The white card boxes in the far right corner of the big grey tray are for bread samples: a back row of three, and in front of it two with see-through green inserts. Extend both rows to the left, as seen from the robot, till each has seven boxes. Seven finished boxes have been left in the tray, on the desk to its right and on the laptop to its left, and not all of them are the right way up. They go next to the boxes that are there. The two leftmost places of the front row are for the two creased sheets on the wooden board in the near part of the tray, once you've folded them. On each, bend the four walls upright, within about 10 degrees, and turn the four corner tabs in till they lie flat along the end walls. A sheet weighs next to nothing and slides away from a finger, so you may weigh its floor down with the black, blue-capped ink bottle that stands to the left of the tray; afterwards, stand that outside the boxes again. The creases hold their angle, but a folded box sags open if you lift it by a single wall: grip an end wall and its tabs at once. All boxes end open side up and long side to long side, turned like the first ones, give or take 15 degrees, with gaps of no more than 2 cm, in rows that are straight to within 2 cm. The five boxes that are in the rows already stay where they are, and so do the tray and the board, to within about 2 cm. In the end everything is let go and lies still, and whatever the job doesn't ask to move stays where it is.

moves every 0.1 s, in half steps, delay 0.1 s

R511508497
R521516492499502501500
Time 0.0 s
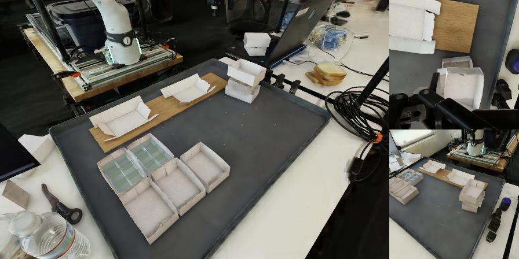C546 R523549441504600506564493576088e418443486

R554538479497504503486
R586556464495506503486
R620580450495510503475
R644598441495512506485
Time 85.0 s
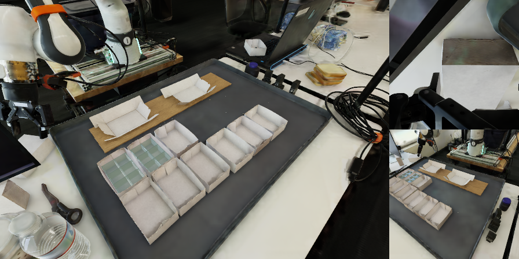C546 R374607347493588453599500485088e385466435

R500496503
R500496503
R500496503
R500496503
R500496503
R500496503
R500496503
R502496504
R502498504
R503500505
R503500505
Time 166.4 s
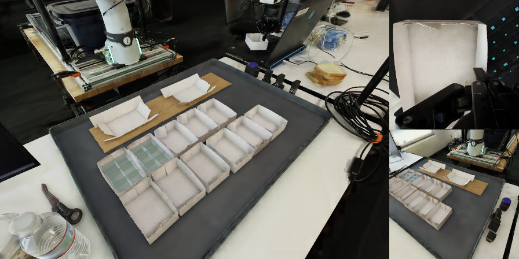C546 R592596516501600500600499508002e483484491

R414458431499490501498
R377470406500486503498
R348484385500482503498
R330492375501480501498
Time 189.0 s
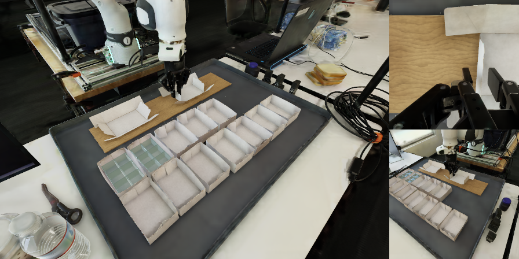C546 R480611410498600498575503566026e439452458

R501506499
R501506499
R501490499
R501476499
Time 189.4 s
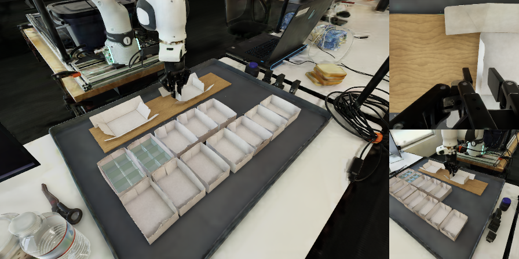C546 R480612410498600498575503566026e439452458

R500446500
R499420501
R498422509500488500500
R494432516500476500500
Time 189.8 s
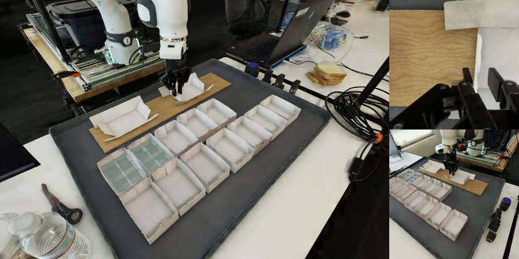C546 R481608409498600499575502566026e437451460

R492454530500446500508
R490474544501424501508
R489484557504402501513
R491488564506390503507
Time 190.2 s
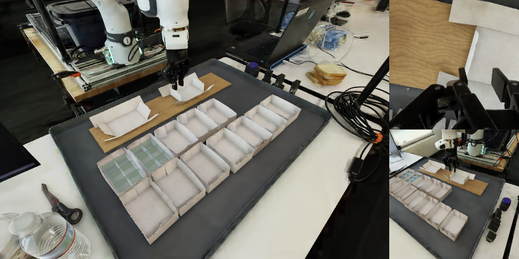C546 R482602412498600500554501584035e432448465

R492486566506382500513
R494484564507380498507
R494484564508380497512
R494484564508382497507
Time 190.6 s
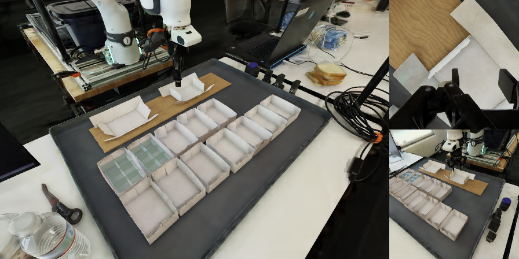C546 R483603420496600502496497600050e431447467

R493484558507394495510
R494484551504408496505
R492484539501436496500
R492484527501458496500
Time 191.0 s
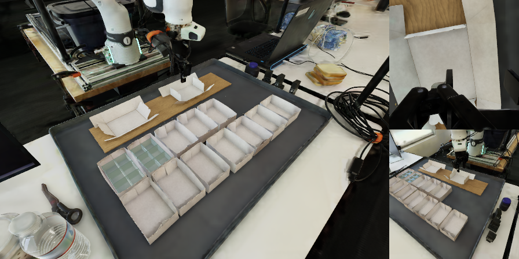C546 R483603427495600505446494584061e430446469

R490484518500476497500
R489484512500488497500
R491484510
R492484509
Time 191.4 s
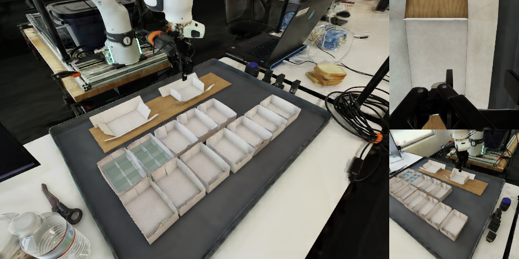C546 R483602429496600505435493575061e430446470

R492486509
R492486509
R492486509
R495490506
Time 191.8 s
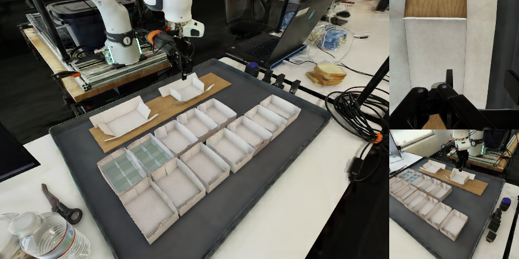C546 R483602430496600505434494575061e429446471

R497494503
R497498500
hold
hold
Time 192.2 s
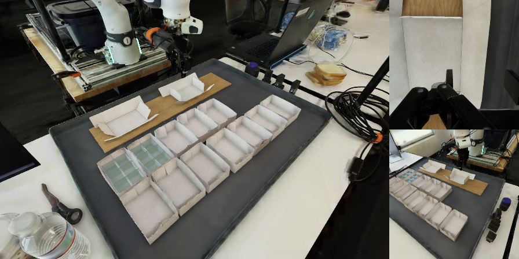C546 R482600431497600504434495575061e426445473

R501504496
R501504496
R503504497
R503504497
R503504497
R503504497
R503504497
R504504498
R504502498
R504502498
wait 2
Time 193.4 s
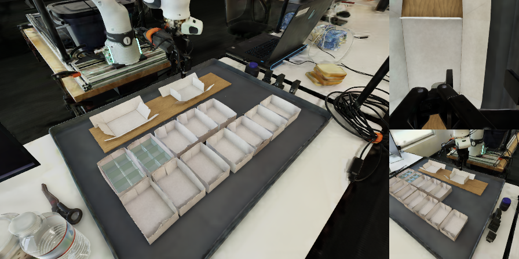C546 R482600430497600504434494575061e427445472

hold
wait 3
R499514501
R499528501
R499552501
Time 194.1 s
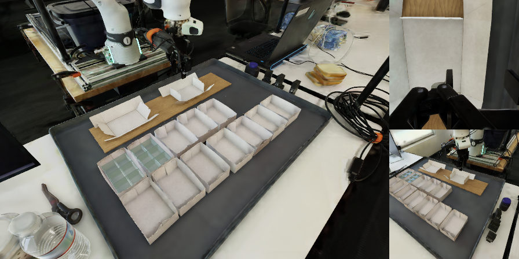C546 R482601430496600505434494575061e428446472

R500572500
R501580501
R501580501
R506562500
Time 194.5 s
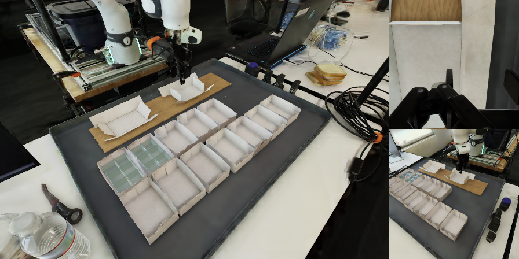C546 R481609431495600505435493576061e434448467

R510544498
R510522498
R508506500
R504498501498500496483
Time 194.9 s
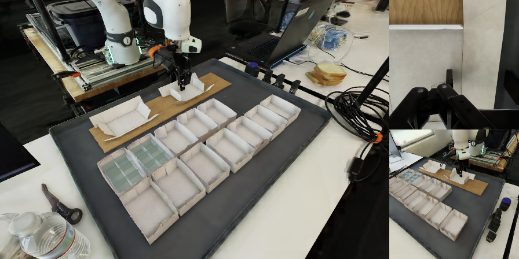C546 R480616431494600506435492575061e441452462

R502494504497500495483
R502488504500500497469
R496486507501498501480
R501478501504498504469
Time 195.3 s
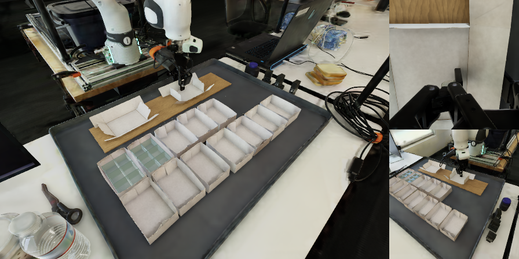C546 R482615430496600505435494576040e441452462

R507470495509498508477
R511468488509498508481
R513470482510498507492
R508476485506498505487
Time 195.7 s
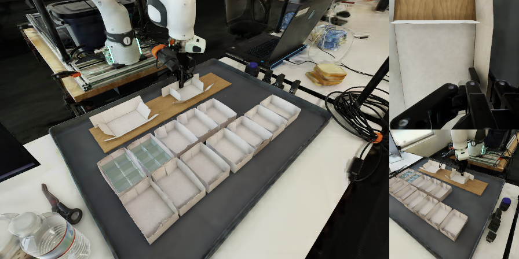C546 R483613430492599509435488575009e441451462

R499482489503498503493
R494488495501498501495
R491490498
R490492499
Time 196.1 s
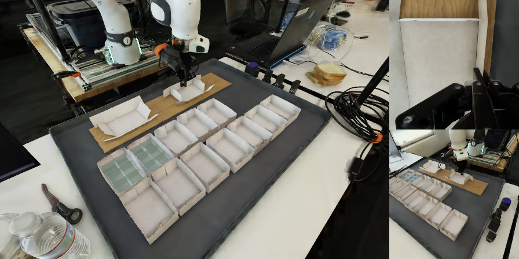C546 R485612429491599511436486575002e440451462

R491492498
R491492498
R493490496
R494492497
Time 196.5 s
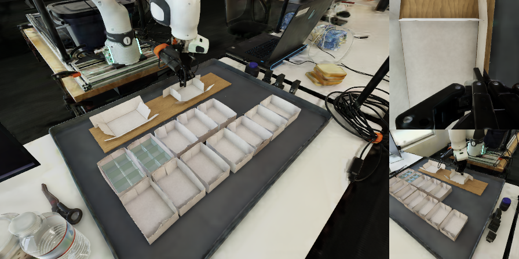C546 R484612428490599511435485575002e440451462

R497494500
R505496494
R515500486
R518502483
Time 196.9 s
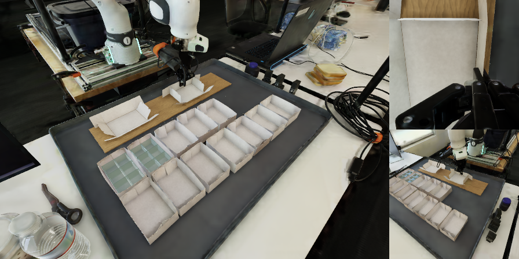C546 R484611427490599511435485575002e439451462

R519502482
R516506488500502500524
R512508492500500500524
R510510495501500501521
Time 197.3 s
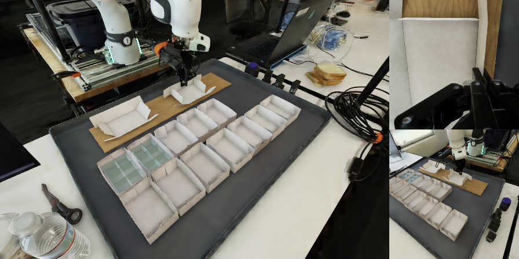C546 R486609425491599510435486575009e439451462

R508512497501500501512
R508512497
R508512497
R505512497
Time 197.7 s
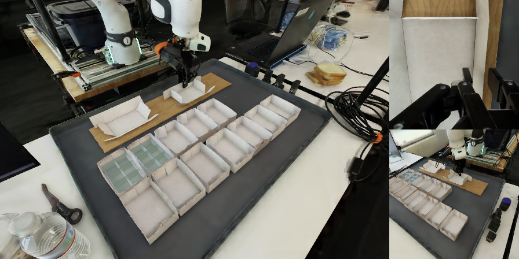C546 R486609425491599510435486575026e439451462

R504512498
R503510497
R501506499
hold
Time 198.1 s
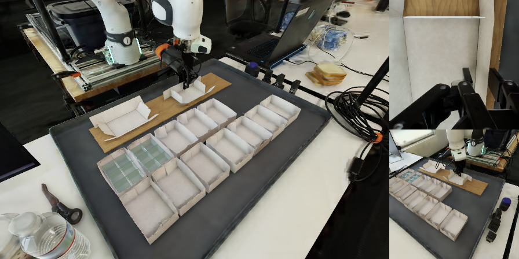C546 R486611425490599511435485574026e441452461

hold
R501482501
R501468501
R500444500
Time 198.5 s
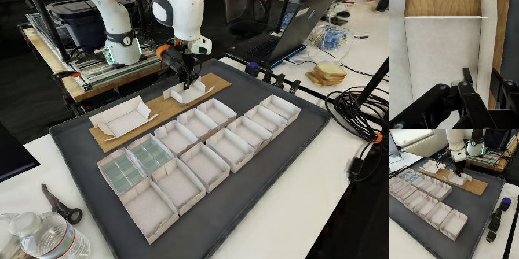C546 R487611425490599511435485574026e441452461

R500422500
R512426484494502495500
R525440469490502491500
R550462438484502485517
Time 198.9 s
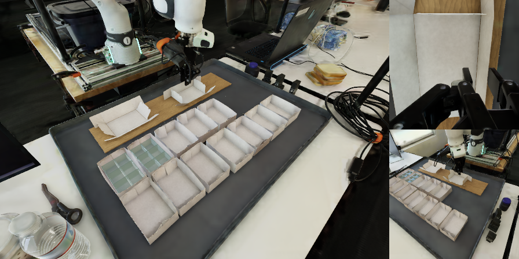C546 R489604423491599510435486574026e437450463

R570480415479502484517
R578492407478502483526
R577502411478502483516
R556510437485504487517
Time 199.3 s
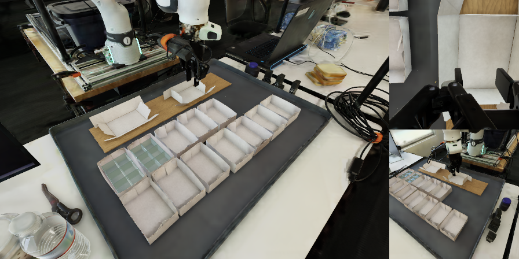C546 R498599412499600502433498575047e437450463

R536514460490504491511
R520512478494504495500
R514506488496502496500
R510502492496502496500
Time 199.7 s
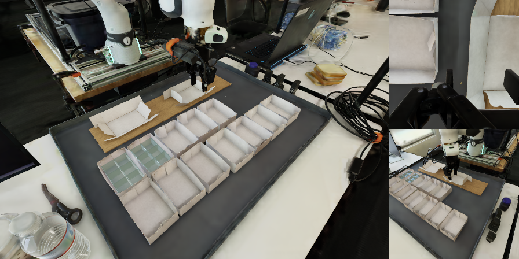C546 R503600406502600498434503575061e440452460

R508500494496502496500
R507500495496502496500
R505500497
R504502498
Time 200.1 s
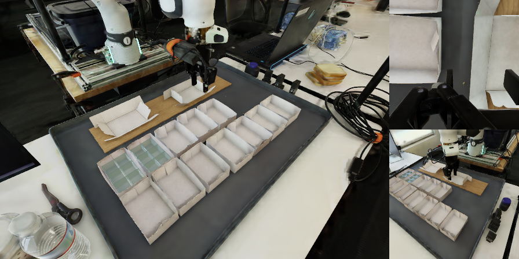C546 R504600405503600497434504575061e440452460

hold
R499502504
R496502504
R497500506
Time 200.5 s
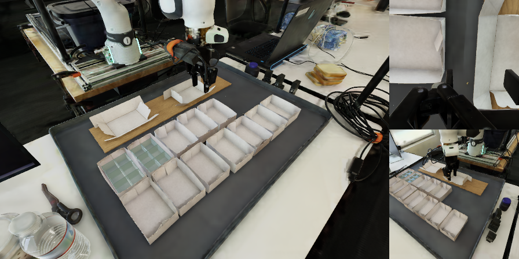C546 R504601405504600496434506575061e441452459

R499498504
hold
hold
hold
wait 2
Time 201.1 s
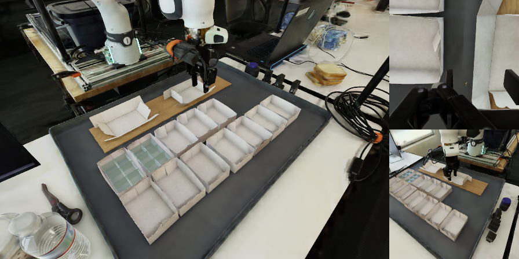C546 R504601405504600496434506575061e441452459

hold
hold
R499496499
R499496499
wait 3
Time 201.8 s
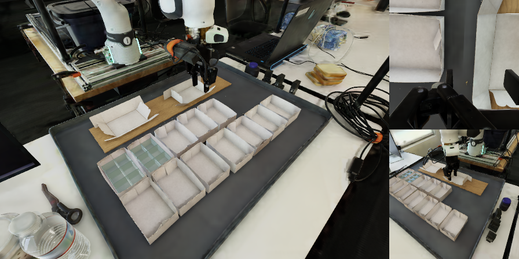C546 R504600405504600496434506575061e441452460

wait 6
R492500500
R485502502
R485516502
R490530502
R496552499
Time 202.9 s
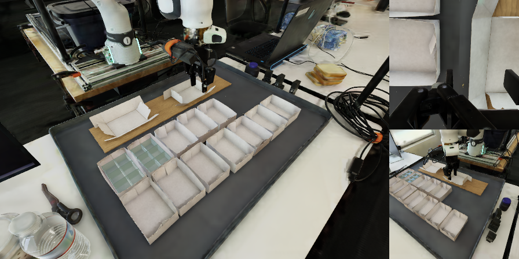C546 R502601406503600496435505576061e441452460

R501574496
R504586493
R507590493
R508574491
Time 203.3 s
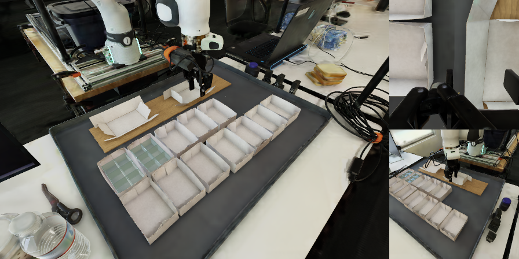C546 R501608407503600496435505576061e444454457

R512556487
R516534485
R518518483
R518512483499498499483
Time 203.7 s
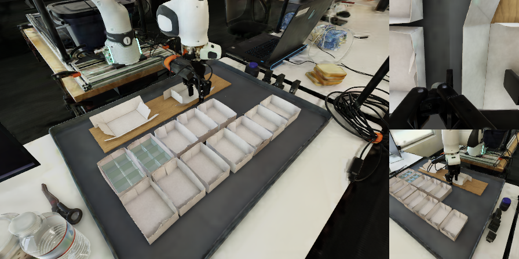C546 R500614407503600496435505576061e448458454

R515508486500498500483
R511506491499498499469
R505500494499498499479
R497492503499498499469
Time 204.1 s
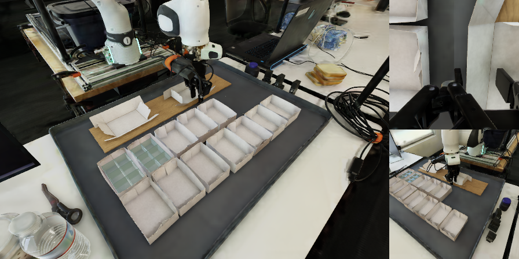C546 R501614406503600496435505576040e447457454

R491484510497498497477
R487482515497498497481
R484490518497498497488
R489500512497498497487
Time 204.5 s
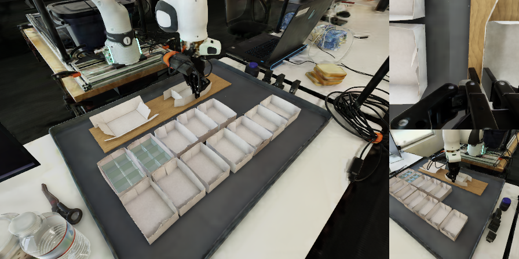C546 R500611408504600495435507575009e446456456

R495502506497498497493
R499502501499498499495
hold
hold
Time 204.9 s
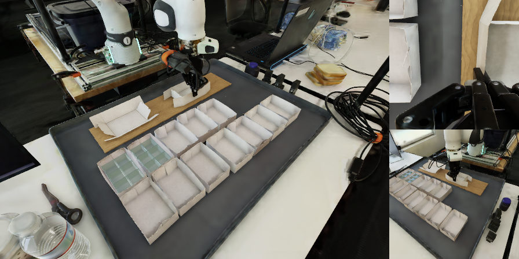C546 R499611409505600494434507575002e445455457

hold
hold
hold
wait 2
R500500497500500500524
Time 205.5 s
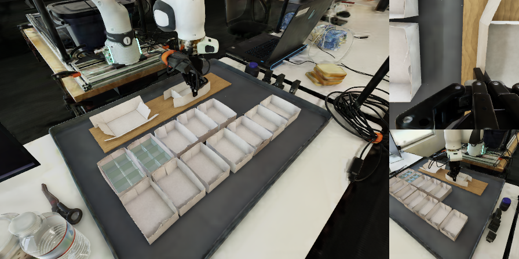C546 R499611409505600494434508575002e445455457

R500500497500500500524
R500500497500500500521
R500500497500500500511
hold
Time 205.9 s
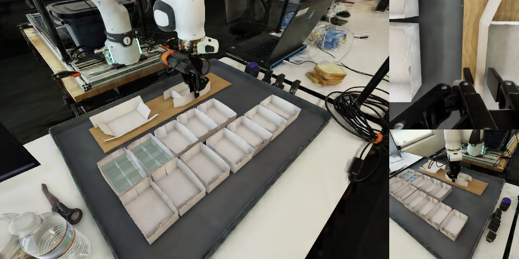C546 R499611409505600494434508575025e445455457

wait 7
R501486499
R501472499
R500448500
R499428501
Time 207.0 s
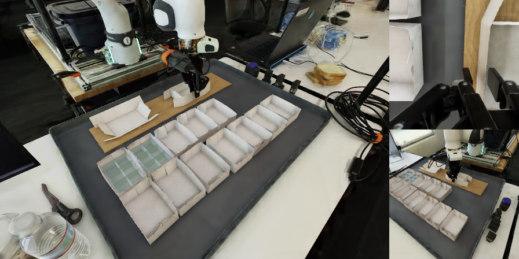C546 R499610408506600493434509575026e444454457

R485436502504516501500
R473450503506530503500
R453470498509560502517
R440486498513584504517
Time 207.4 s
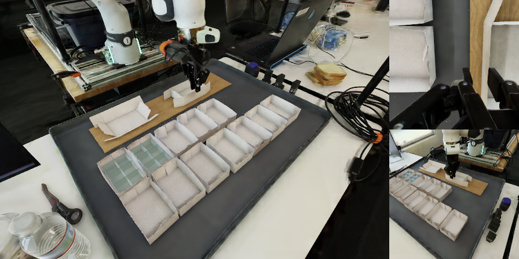C546 R499602406506600493440510580027e439451461

R432494492514604502526
R429496490516616503517
R432496492514616502526
R437494495513612504519
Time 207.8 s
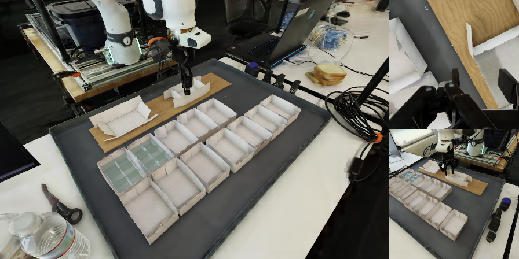C546 R489601402503600495486505599054e436450461

R453494501511590502516
R465494506511570502506
R482494514509544502506
R490494518507526501500
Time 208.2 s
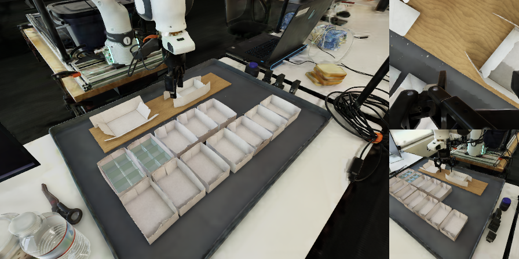C546 R482601398501600497528502596075e435450461

R497494519507514501500
R498494520507510501500
R498494520507508501500
R498494520504506501500
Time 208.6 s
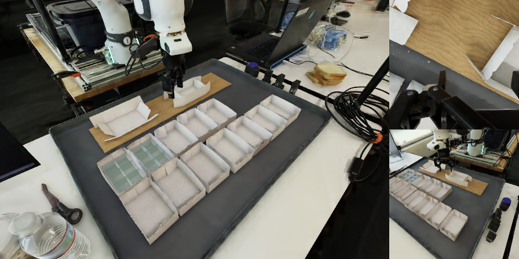C546 R481601399500600498534502594075e434450461

R499492516504504501500
R502494513
R500496508
hold
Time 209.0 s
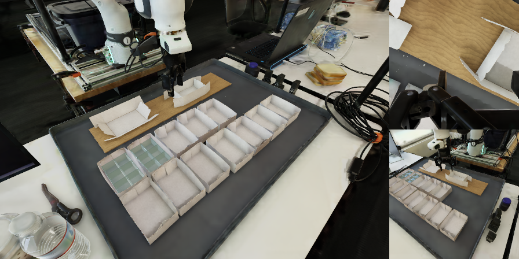C546 R481600401500600500536500593075e433449462

hold
hold
hold
hold
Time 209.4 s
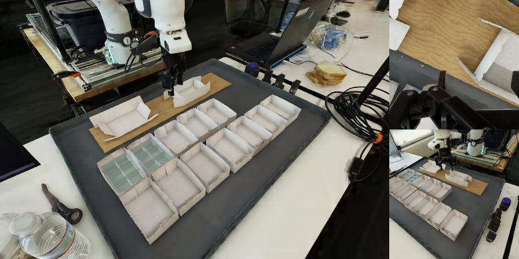C546 R481600401500600500536500593075e433449462

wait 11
R500516497
R501532499
R501558499
R503580497
R504588496
R505588494
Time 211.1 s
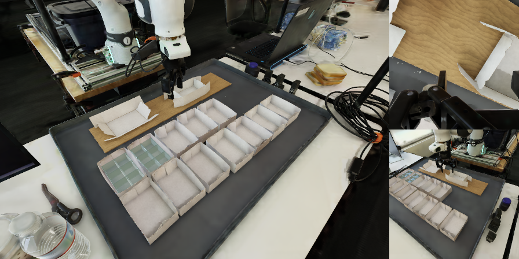C546 R480606402500600501537499593075e437451459

R507572490
R508554485
R508530485
R508512485
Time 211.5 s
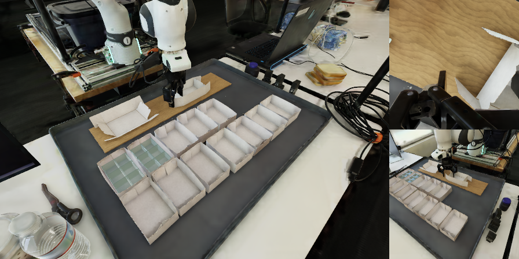C546 R480615403498600501537500593075e444456454

R508502488498504496485
R507498493498510496485
R504496501497532497470
R505496510497552497481
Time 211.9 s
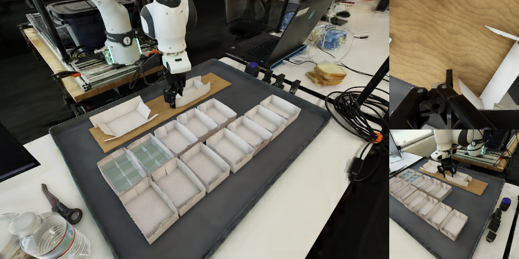C546 R480616402499600501539499592061e445456454

R509494516497564497465
R511496523497568497475
R510496519497554497468
R505496515497540500478
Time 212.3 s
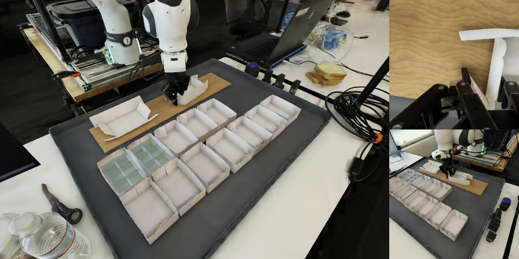C546 R482615404499600501564499576027e446456455

R499498507497524500475
R496498504499514499482
R495498503499508499493
R496498502499506499500
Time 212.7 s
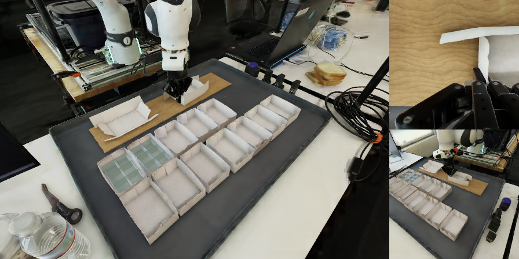C546 R483615405499600501573500568002e447456457

R496498502
R497498503
R497498503
R497498503
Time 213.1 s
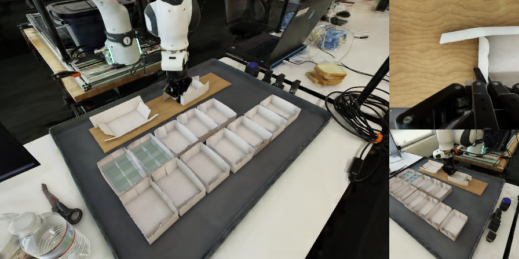C546 R482615405499600501574500567002e447456457

hold
hold
R500500503500500500524
R501500501500500500524
